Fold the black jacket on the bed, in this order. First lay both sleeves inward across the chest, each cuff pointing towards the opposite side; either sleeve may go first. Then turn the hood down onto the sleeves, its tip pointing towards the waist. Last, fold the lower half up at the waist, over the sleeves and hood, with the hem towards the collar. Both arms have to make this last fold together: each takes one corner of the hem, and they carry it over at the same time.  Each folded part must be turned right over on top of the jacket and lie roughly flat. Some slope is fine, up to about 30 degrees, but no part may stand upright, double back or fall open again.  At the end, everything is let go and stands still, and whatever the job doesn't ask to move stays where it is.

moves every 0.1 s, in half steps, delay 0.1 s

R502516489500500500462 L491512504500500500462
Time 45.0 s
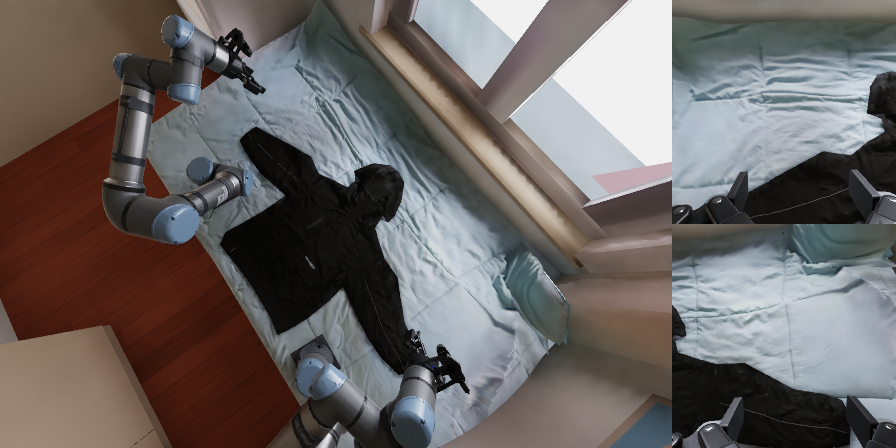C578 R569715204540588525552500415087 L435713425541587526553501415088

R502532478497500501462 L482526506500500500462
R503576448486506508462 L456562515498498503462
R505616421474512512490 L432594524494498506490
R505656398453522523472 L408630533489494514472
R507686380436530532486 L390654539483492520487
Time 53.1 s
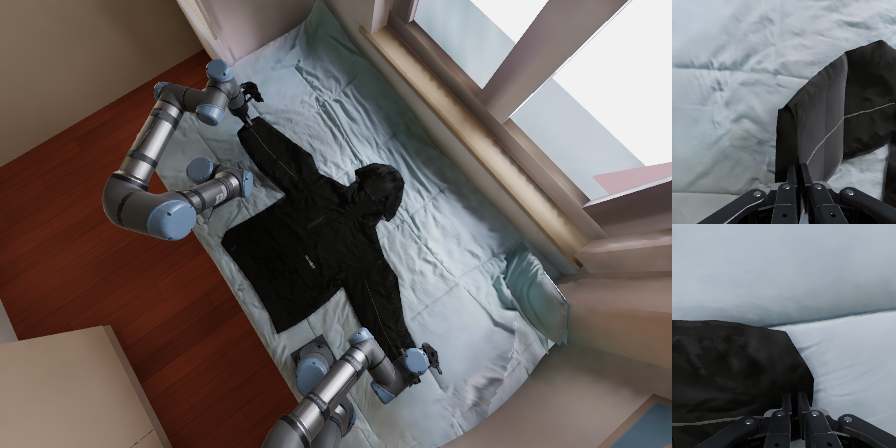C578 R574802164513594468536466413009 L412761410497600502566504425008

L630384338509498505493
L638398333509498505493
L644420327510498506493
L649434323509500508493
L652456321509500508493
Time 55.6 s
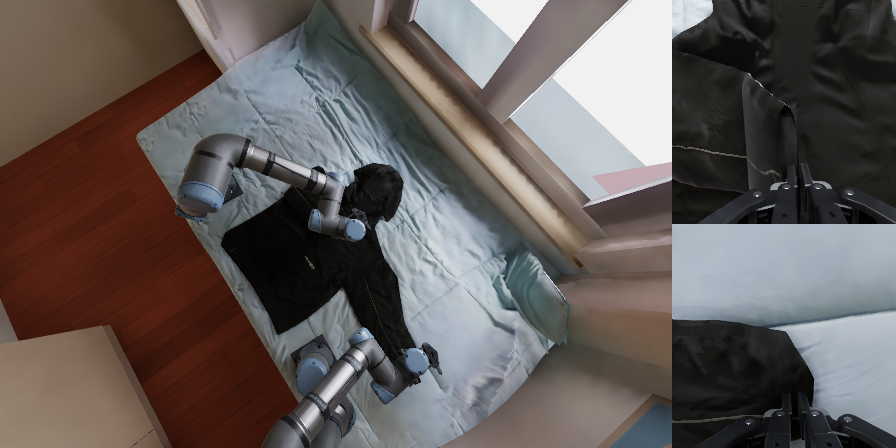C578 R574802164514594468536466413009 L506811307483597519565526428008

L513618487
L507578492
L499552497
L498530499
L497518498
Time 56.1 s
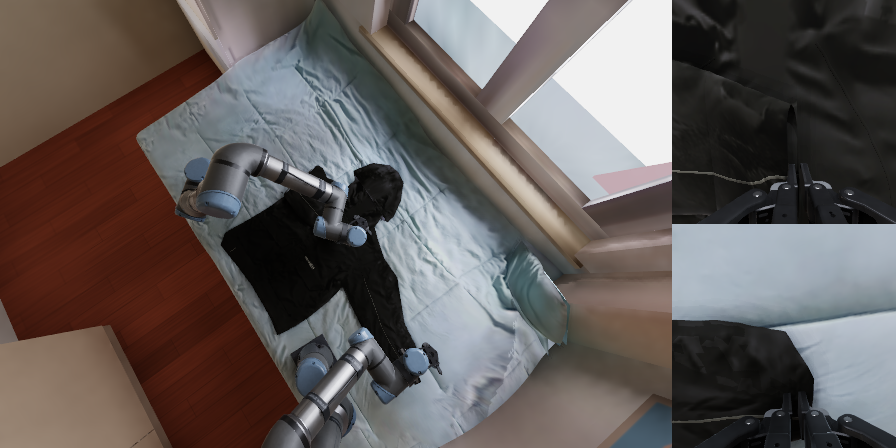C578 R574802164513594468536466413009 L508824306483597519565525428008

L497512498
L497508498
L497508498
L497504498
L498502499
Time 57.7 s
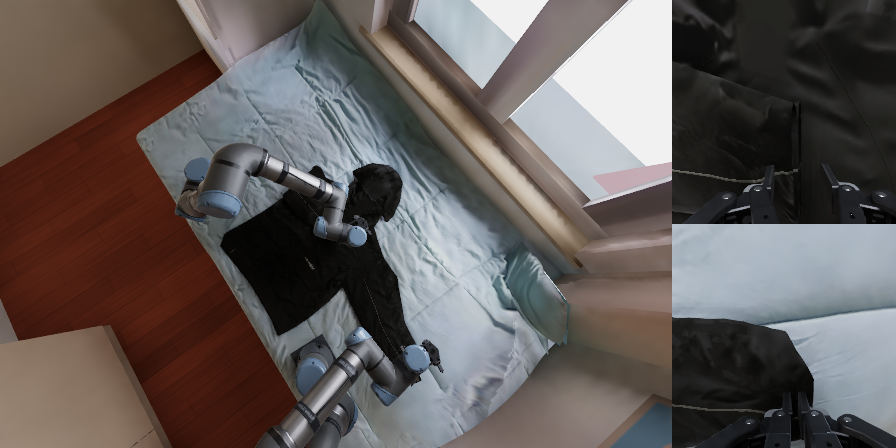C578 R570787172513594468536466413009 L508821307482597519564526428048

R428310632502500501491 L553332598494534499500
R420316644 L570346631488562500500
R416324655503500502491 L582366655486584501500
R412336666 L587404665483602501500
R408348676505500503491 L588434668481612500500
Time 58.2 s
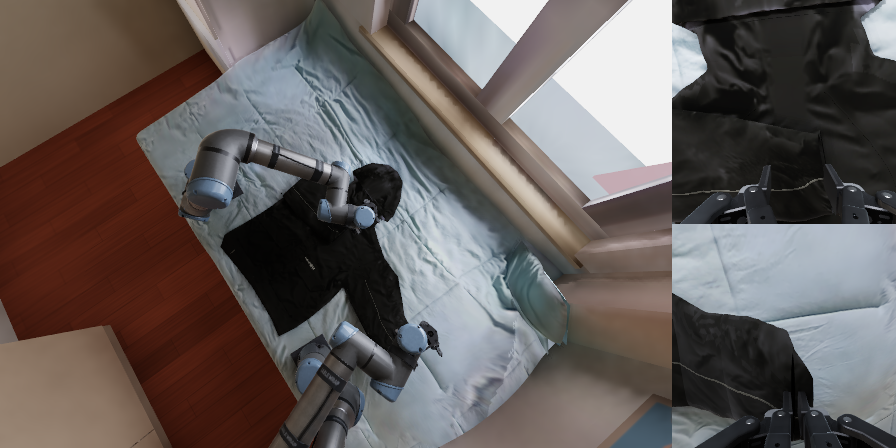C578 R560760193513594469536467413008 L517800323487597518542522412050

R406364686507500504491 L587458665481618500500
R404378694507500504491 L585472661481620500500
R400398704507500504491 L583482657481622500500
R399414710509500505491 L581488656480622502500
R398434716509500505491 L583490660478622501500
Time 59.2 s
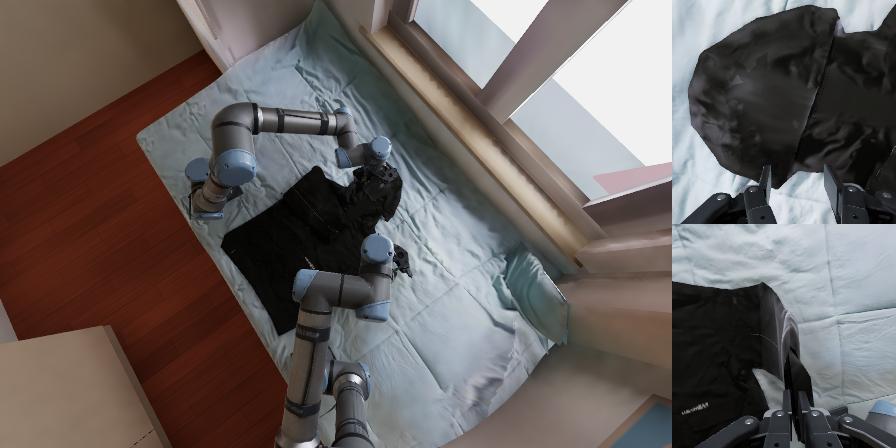C578 R531736256508597477537475410010 L544795373499600503427502431050

R401552725510500503490 L585524673491548499500
R404570722510500503490 L568522639496528500500
R409590714509500505490 L544516594498514499500
R412608708509500505490 L528510559500506500500
R418628698509500505490 L514506534
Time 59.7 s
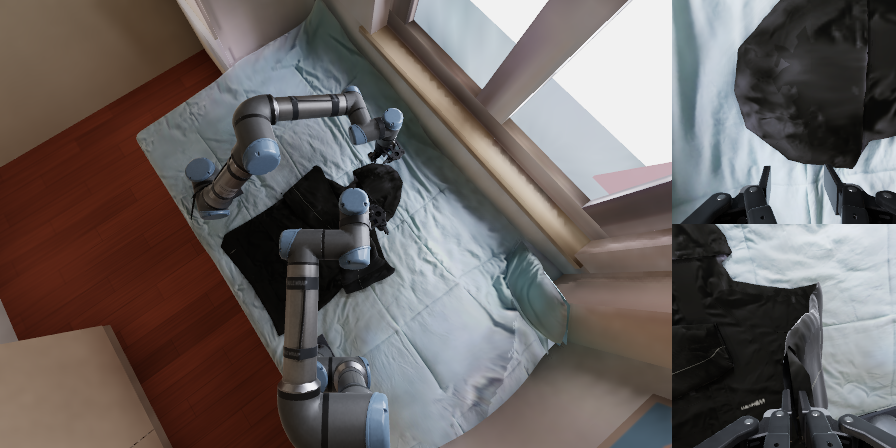C578 R517745289506598481537480409010 L554798394499600500415499447050

R423642690507500504490 L508502519
R429660677507500504490 L504500512
R435674666505500503490 L502500508
R441690651 L501500505
R449702639
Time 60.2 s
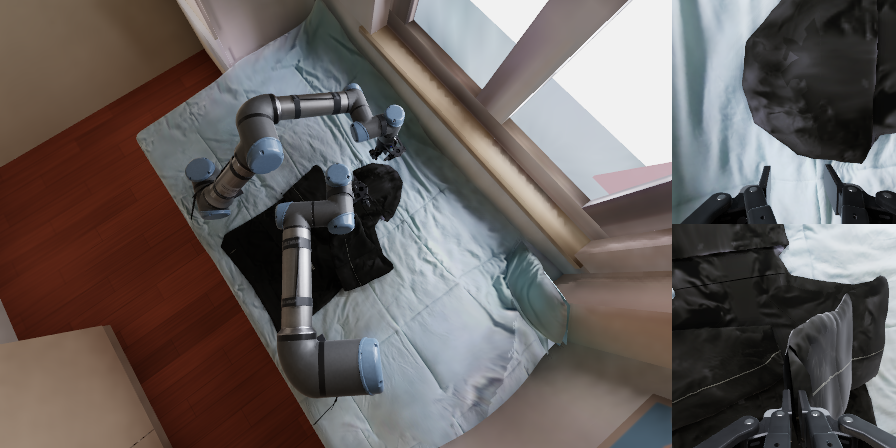C578 R506768316504599485538484409009 L555798396499600500415499448050

R457714621
R464724607
R473712584
R480698565
R487658546
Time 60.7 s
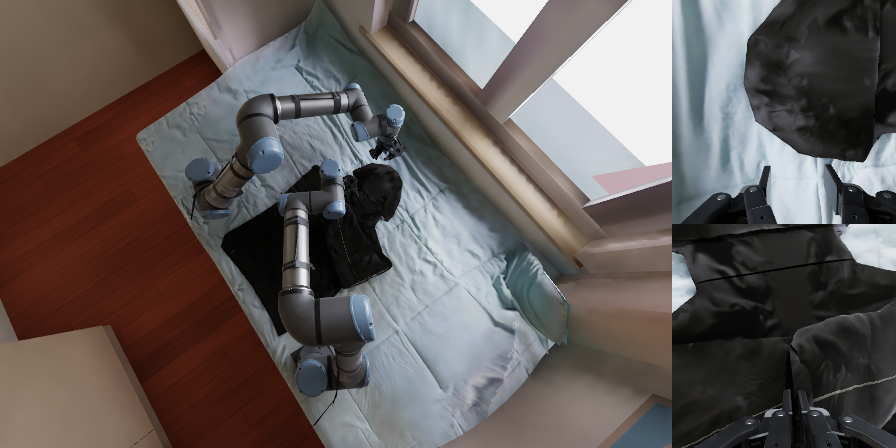C578 R501800333504599485538485409009 L555798396499600500415499448050

R491624530
R495582516
R496550507
R496528502
R497516501
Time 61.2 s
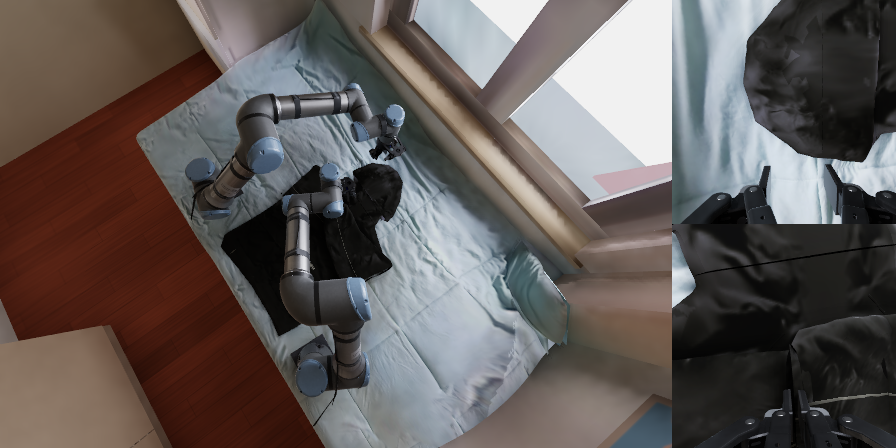C578 R500814337504599486538485409009 L555798396499600500415499447050

R498510499
R498506499
hold
hold
hold
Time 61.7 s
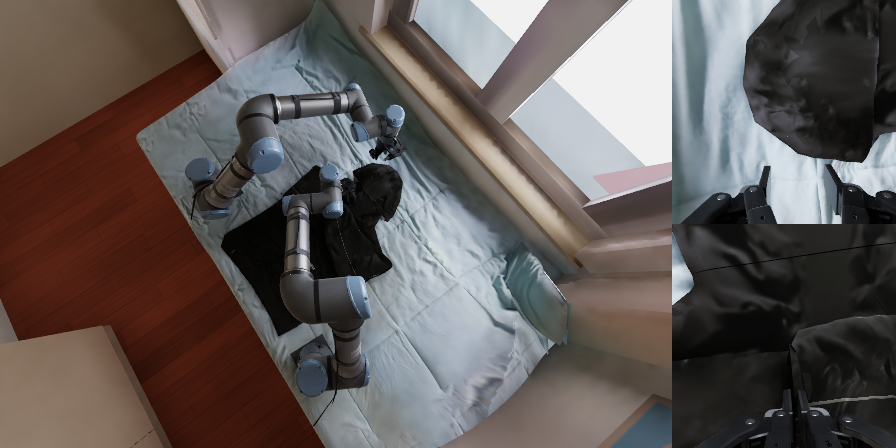C578 R500816337504599485538485409009 L555798396499600500415499447050

hold
hold
hold
hold
hold
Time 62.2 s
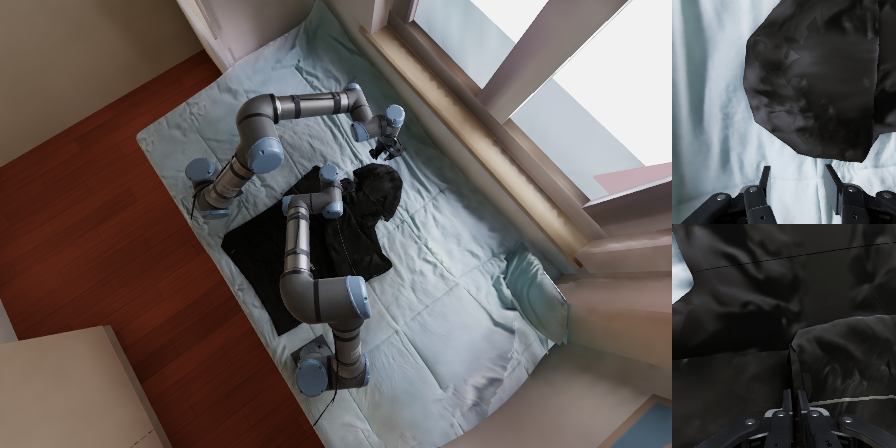C578 R500816336504599485538485409009 L555798396499600500415499447050

hold
hold
hold
R499496502502500501540 L499520502
R499496502502500501540 L498540503
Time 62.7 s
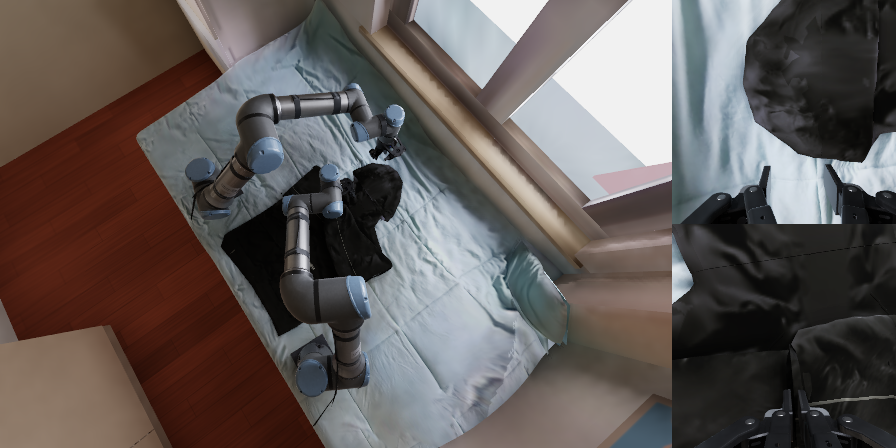C578 R500816336504599485538485409009 L555798396499600500415499447050

R501484503502500501540 L499590506
R500472504500500500540 L498638508500498500500
R499440490500500500534 L496652507
R496410476500500500520 L497652505
R492396439500500500506 L495626504
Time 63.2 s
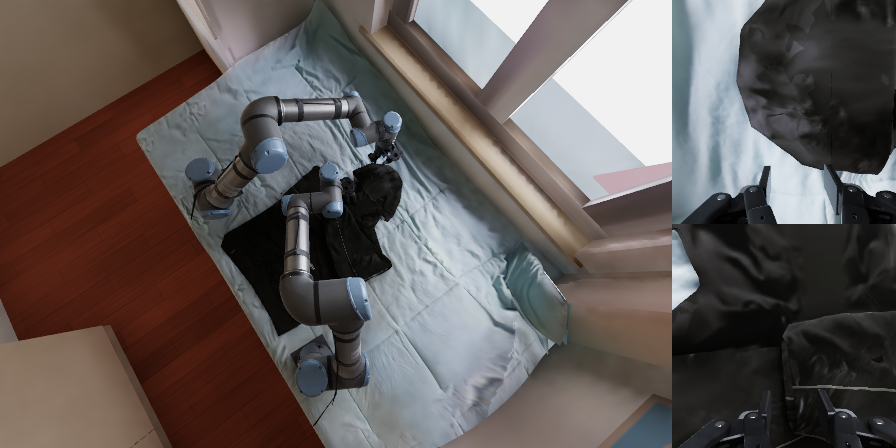C578 R499811336503599486538485409048 L555813397500600500415500447050

R488392404 L496600502
R488412399 L496566502
R490432405 L497542501
R494458433 L497526501
R496476456 L499516502
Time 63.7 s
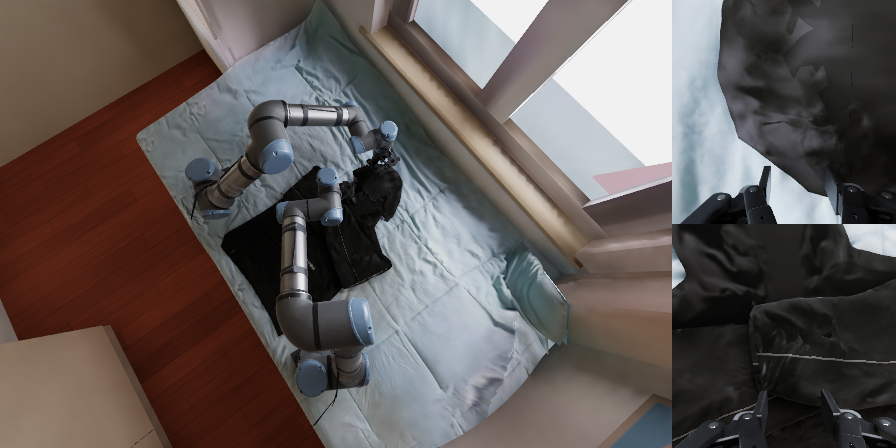C578 R498797324503599486538486409049 L555824397500600500415500447050

R498490476 L499512502
R500496488 L499508502
R500500493 L499504502
hold
hold
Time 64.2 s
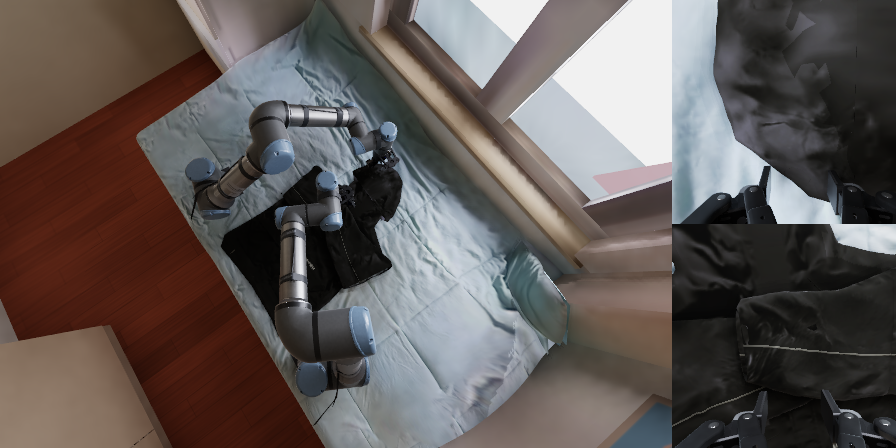C578 R497795321503599486538486409049 L555826397500600500415500447050

hold
hold
hold
L500498500500500500460
L500498500500500500460
L500498500500500500460
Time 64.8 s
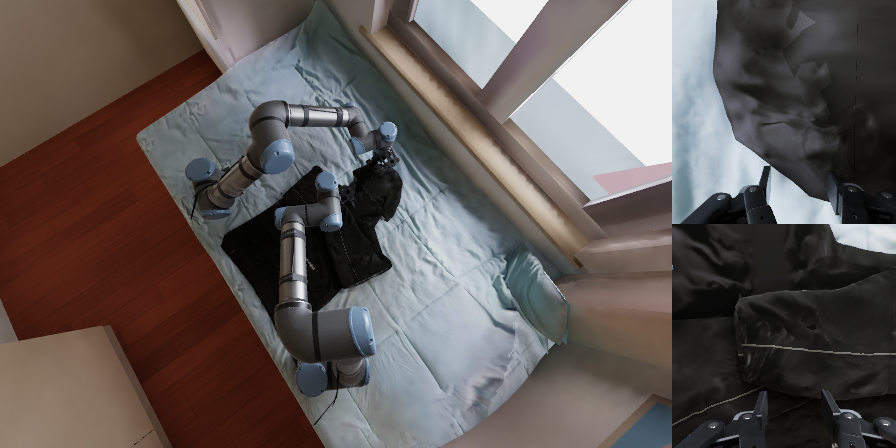C578 R497795320503599486538485409049 L555826397499600500415500447050

hold
L501498498498500499460
L501498498498500499474
L501500498500500500488
L501500498500500500490
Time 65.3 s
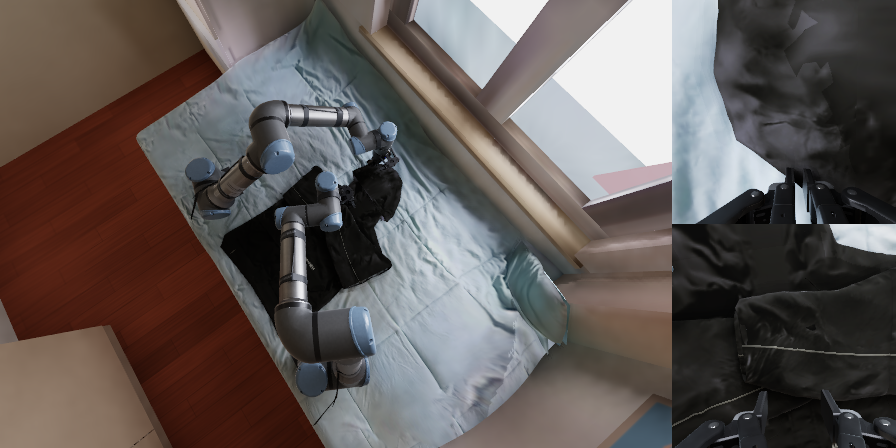C578 R497795321503599486538485409049 L555826397500600500415499447008

L501500498500500500492
L500500500500500500492
R490500485 L497484498500500500492
R482500468 L493470496
R456498422499488502500 L479430485
R433496383499476502500 L463396476
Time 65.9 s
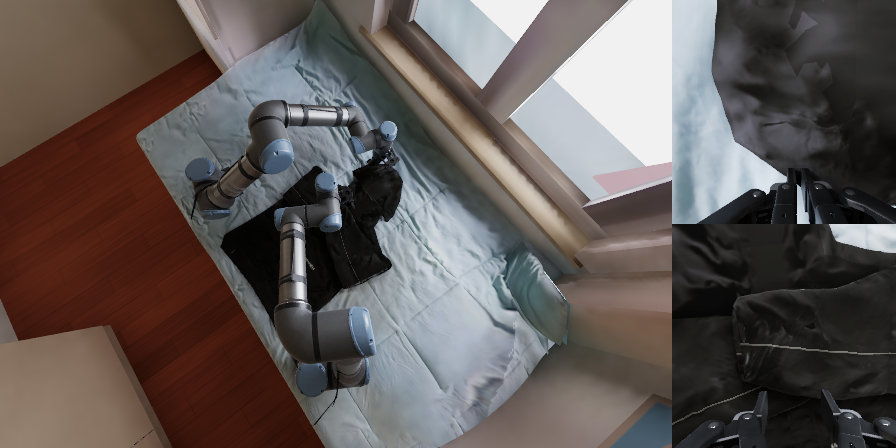C578 R496796318504599485538485409049 L554823397500600500415500447008

R411494341499452506500 L438364460
R395496313497432510500 L416342449
R389496300496410511500 L390338434
R390496296493396512500 L372342423
R391498301492386514500 L351362410
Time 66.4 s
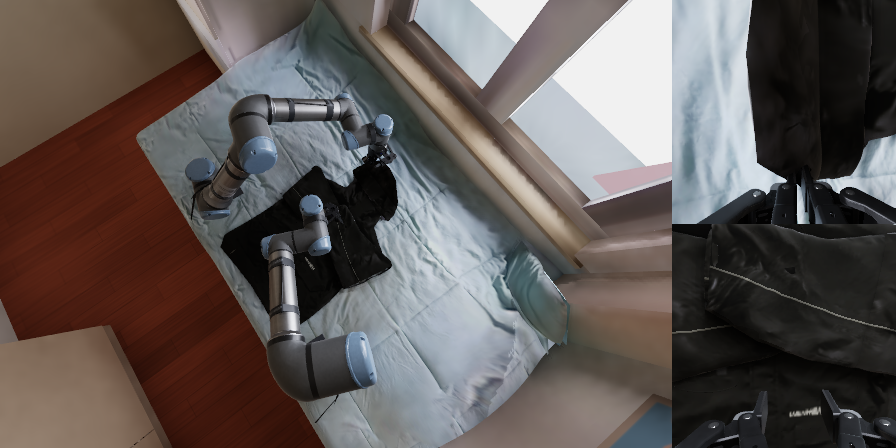C578 R481795293505599485565485426049 L543802390500600499415500447008

R397498307491380515500 L338382400
R400498314491378515500 L325414392
R402498317492376516500 L314440386
R402500315492376516500 L311478384
R399502311492376516500 L307506382
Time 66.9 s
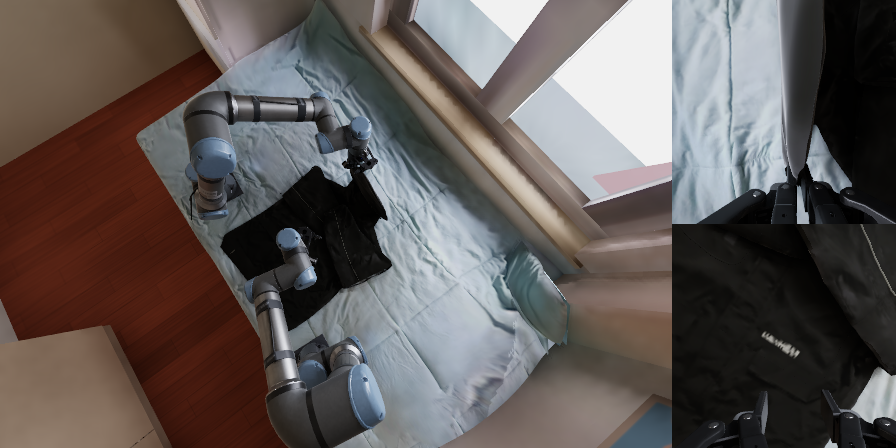C578 R466794265507598484597490479049 L518787374500600499415499447008

R393506302491380515500 L314546386
R389508293492382514500 L319576389
R386514286493398512500 L336612401
R386518282494414510500 L351638410
R390522287496440507500 L384644430
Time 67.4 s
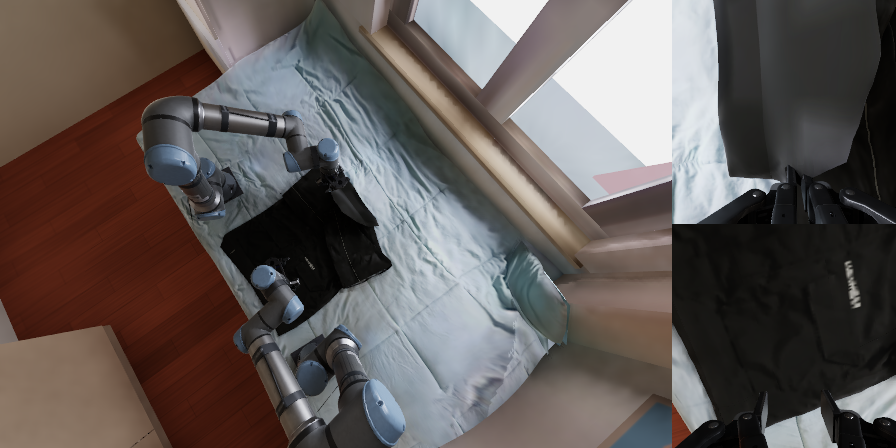C578 R448795235509598485592497538049 L491796357500600499415499447008

R393526293497460505500 L411642446
R414524329498478503500 L442618465
R433520364499488502500 L462598477
R456514410 L477566488
R475508445 L487542494
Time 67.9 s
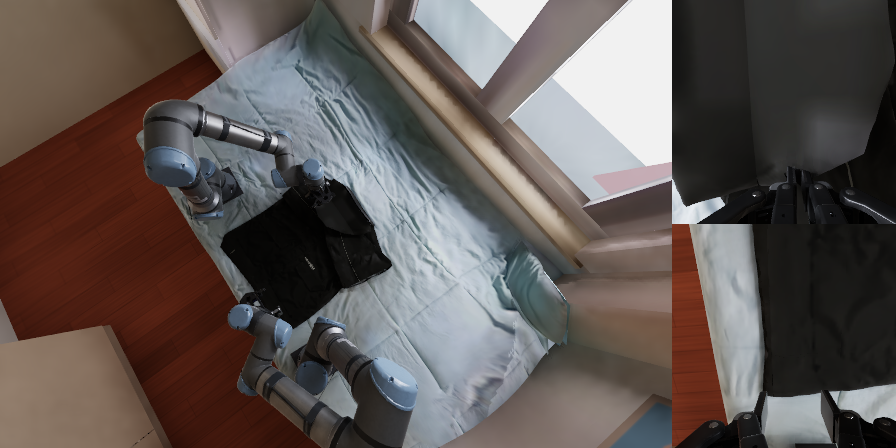C578 R434798208510598485585500553049 L481814350500600500415500447008

R487506471 L492524498
R495502485 L496514500
R498502492 L497508501
R499500497 L497506501
R499500497
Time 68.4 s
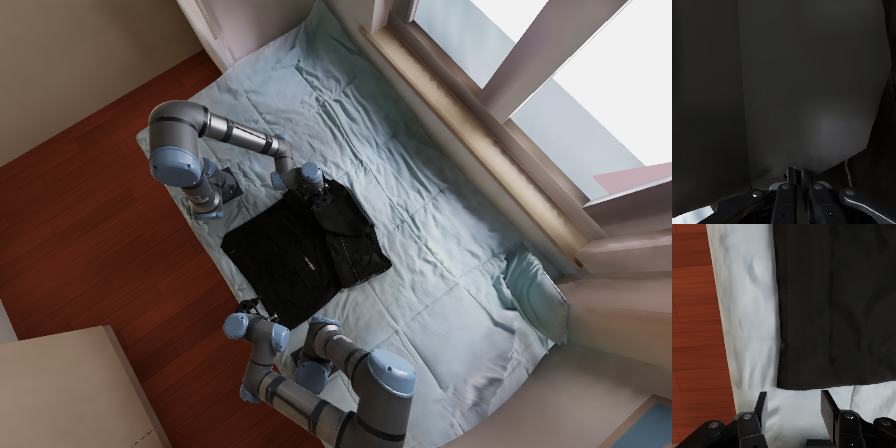C578 R432799205510598485584500554049 L480817350500600500415500447008

hold
hold
hold
hold
hold
L500498500500500500540
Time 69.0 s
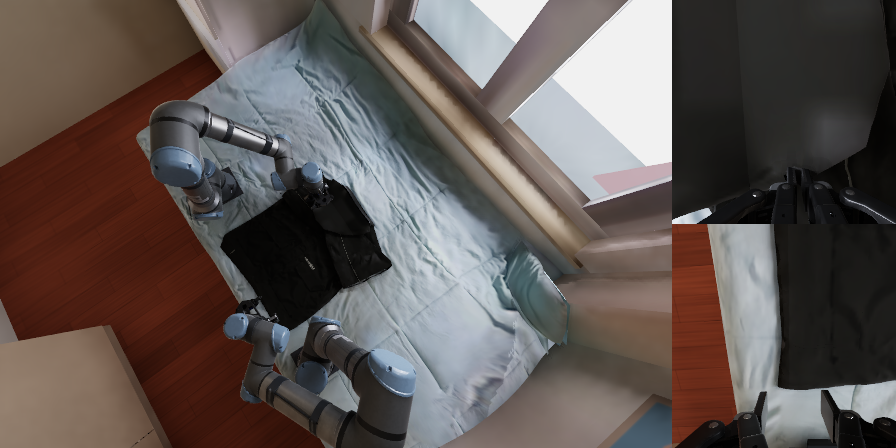C578 R432799205510598485584500554049 L480818350500600500415499447008

L500496500500500500540
L495484497500500500540
L490472494500500500540
L473440483501500498534
L454412475501500498520
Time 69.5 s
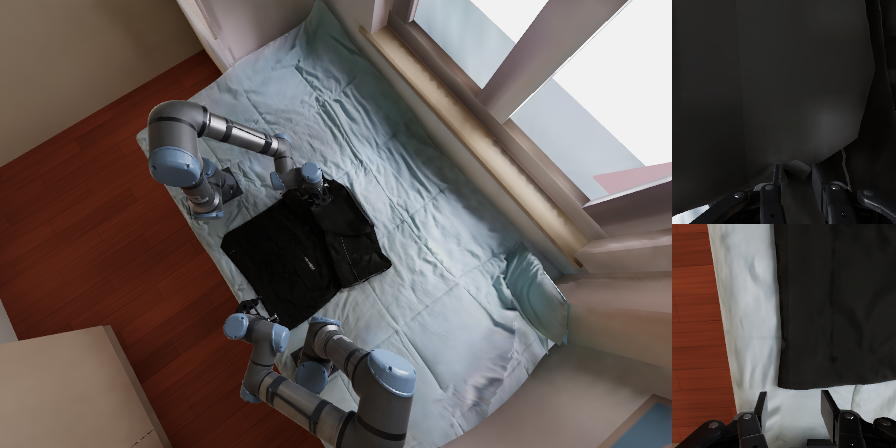C578 R432799205510598485584500554049 L479815350499600500415499447045

L415396456501500498505
L382386440
L347402424502500501500
L324420413
L306446407503500502500
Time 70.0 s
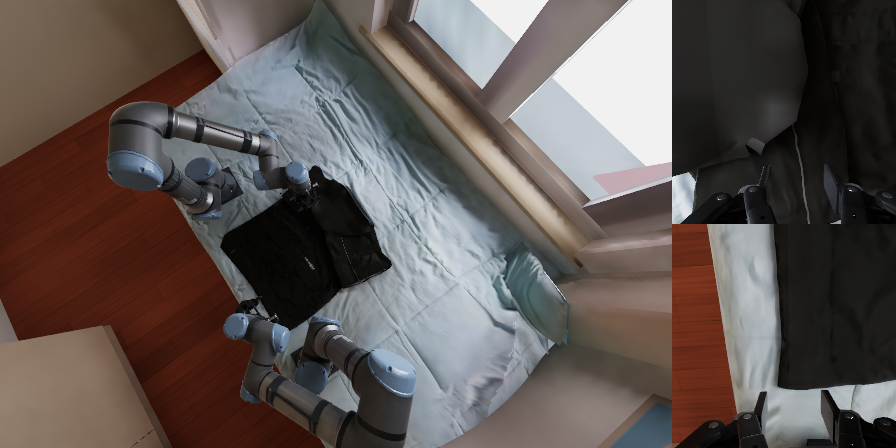C578 R432799205510598485584500554049 L463800342500600501416500446050

L298466402505500503500
L293480401507500504500
L292488400507500504500
L289494401507500504500
L289496401507500504500
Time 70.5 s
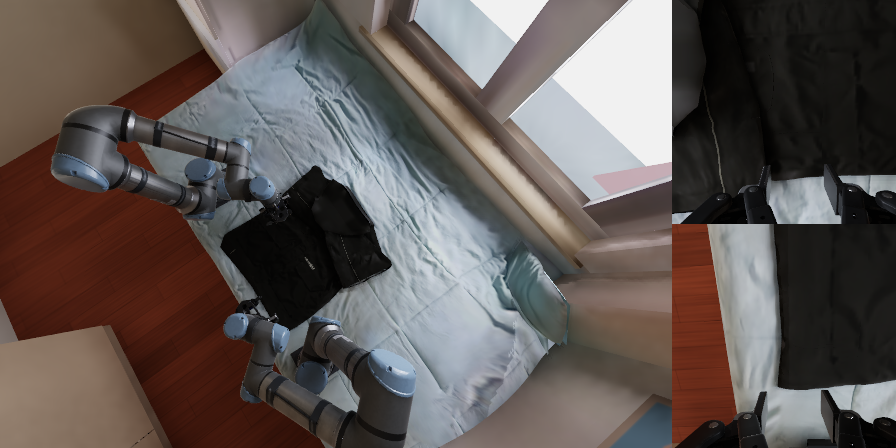C578 R432799205510598485584500554049 L432795327498600504416500446050

L289500401507500504500
L289504401507500504500
L291510402507500504500
L290514404507502504500
L298520409
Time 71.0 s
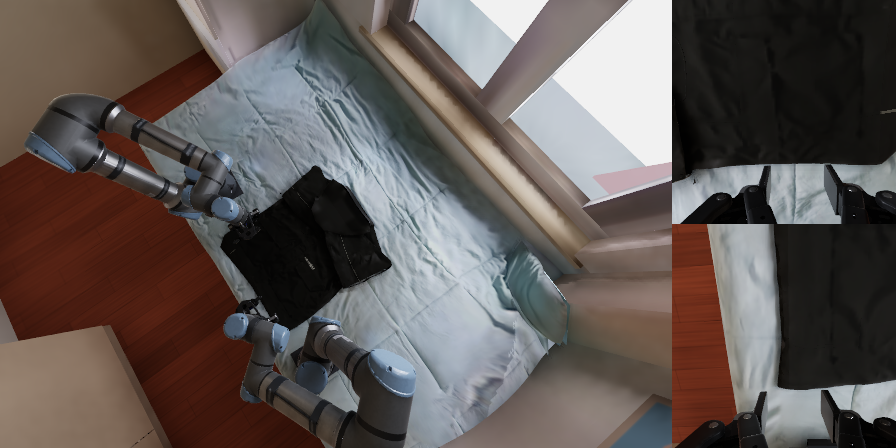C578 R432799205510598485584500554049 L401796311495600507416500446050

L306524411
L342522428
L375520444
L417514464
L451508477
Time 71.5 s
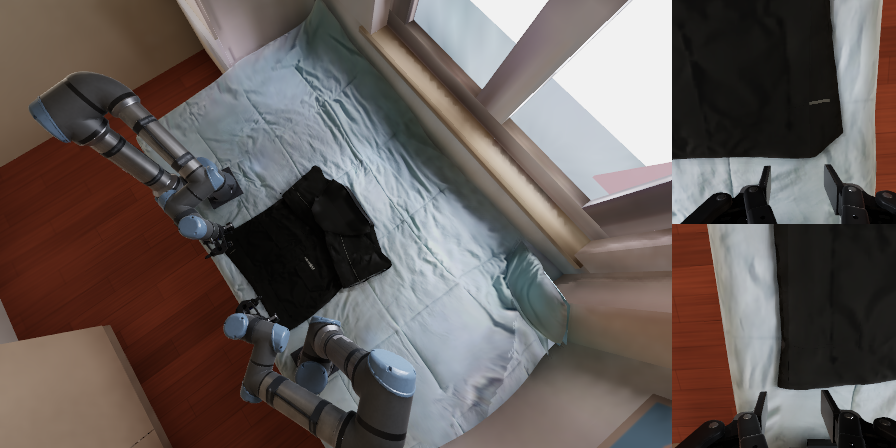C578 R432799205510598485584500554049 L377799300495599509415500447050

L472504488
L485502493
L493502496
L498500496
L499500497
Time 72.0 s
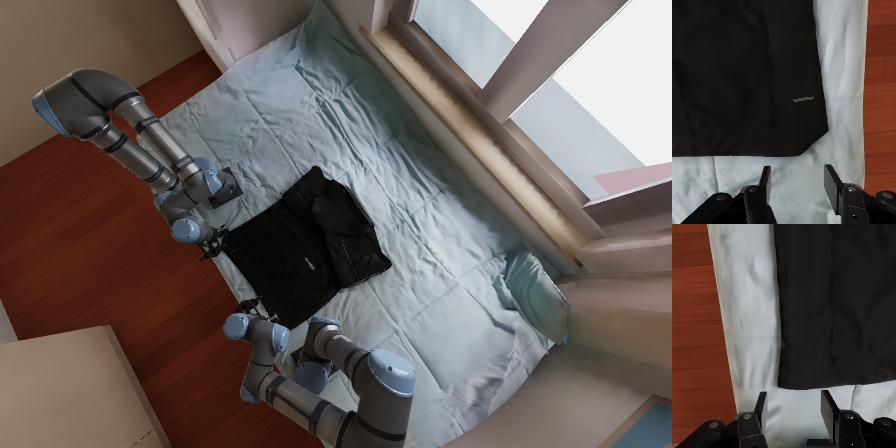C578 R432799205510598485584500554049 L373799299495599509415500447050

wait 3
R502520497 L499520502
R506540494 L498540503
R510588487 L493590508
R514630480 L491632511500498500500
R515642479 L490644513
